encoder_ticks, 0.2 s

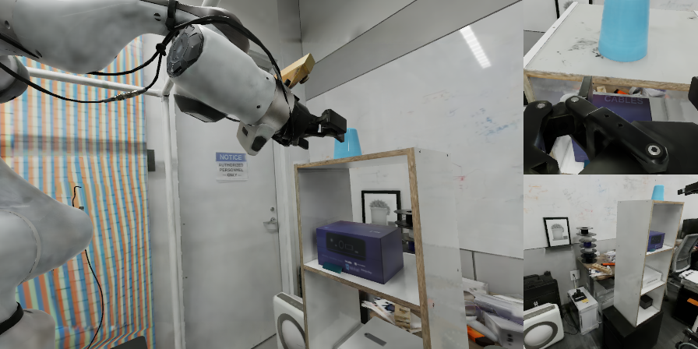R joints -34 -34 11 -144 102 145 72, 536 -136 337, 96 16 -25, 17 -99 2, 88. Camera 139 -447 254, 57 82 4, 82 -57 -6
1665,1664,2173,408,3203,3696,2864,88

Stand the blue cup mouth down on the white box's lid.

1673,1700,2200,470,3193,3733,2911,88
